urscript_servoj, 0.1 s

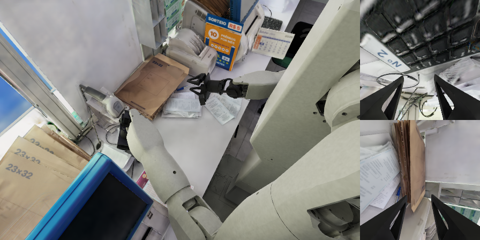R joints 19 -33 25 118 65 -27 10, 465 -146 128, 94 16 -30, 30 -2 95, 53. L joints 18 25 -32 -87 -85 -30 77, 601 224 24, 30 19 -94, -51 86 1, 66. Camera 189 415 843, 27 -44 -86, -86 -51 -1
servoj([0.3351, -0.5685, 0.4417, 2.0611, 1.1375, -0.4668, 0.1766]) # right
rq_move(106) # right
servoj([0.3096, 0.4434, -0.5545, -1.5124, -1.4757, -0.5294, 1.3390]) # left
rq_move(67) # left

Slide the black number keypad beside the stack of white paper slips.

servoj([0.4375, -0.5780, 0.3634, 2.1154, 1.0013, -0.4430, 0.1425]) # right
rq_move(102) # right
servoj([0.3044, 0.4409, -0.5611, -1.5067, -1.4857, -0.5243, 1.3200]) # left
